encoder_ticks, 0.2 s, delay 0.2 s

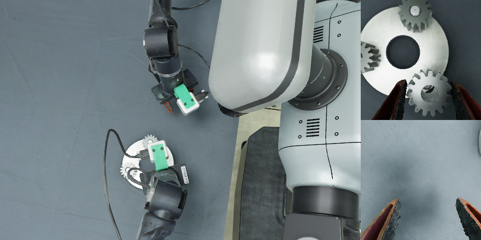R joints 16 144 -48 -17 -78 -34, 252 -98 75, -20 24 -95, 77 64 0, 54. L joints -7 139 -38 48 75 -33, 263 91 63, 15 -38 -91, -92 -38 1, 42. Camera 197 242 991, 5 -30 -95, -99 -15 0
2227,3692,1500,1856,1158,1660,54,1970,3631,1614,2596,2906,1673,42

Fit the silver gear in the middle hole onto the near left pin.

2227,3692,1500,1856,1158,1660,55,1978,3626,1613,2604,2901,1681,30
